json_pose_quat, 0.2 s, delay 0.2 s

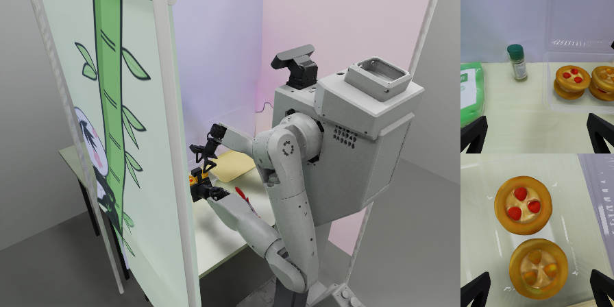R 603 78 106, 15 45 -88, 97 -26 3, 89. L 455 241 150, 93 0 -36, -1 -100 -1, 89. Camera -568 875 1149, 63 -53 -56, -65 -76 0
{"right": {"position": [0.603, 0.078, 0.106], "rotation": [0.139, -0.767, -0.592, -0.203], "gripper": 0.089}, "left": {"position": [0.455, 0.241, 0.150], "rotation": [0.004, -0.823, 0.008, -0.567], "gripper": 0.089}}

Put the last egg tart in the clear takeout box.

{"right": {"position": [0.576, 0.025, 0.147], "rotation": [0.155, -0.741, -0.580, -0.300], "gripper": 0.090}}
